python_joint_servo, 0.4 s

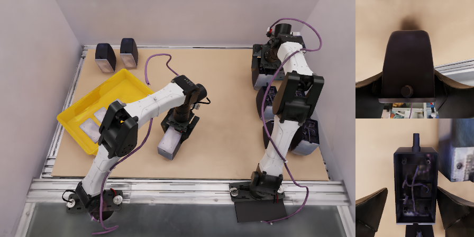R joints -15 128 115 -45 -3 -4, 515 -429 99, 51 -8 -86, -16 -99 0, 85. L joints -53 132 117 -83 3 -20, 217 -8 76, -12 9 -99, -53 -85 -1, 62. Camera -117 -5 842, 47 -2 -88, -6 -100 -1
right.servo_j([-0.256, 2.227, 1.998, -0.778, -0.050, -0.075])
right.gripper.move(0.085)
left.servo_j([-0.920, 2.299, 2.043, -1.445, 0.045, -0.357])
left.gripper.move(0.062)

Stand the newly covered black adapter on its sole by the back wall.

right.servo_j([-0.263, 2.235, 1.973, -0.740, -0.047, -0.075])
right.gripper.move(0.083)
left.servo_j([-0.864, 1.999, 2.059, -1.296, -0.109, -0.343])
left.gripper.move(0.040)
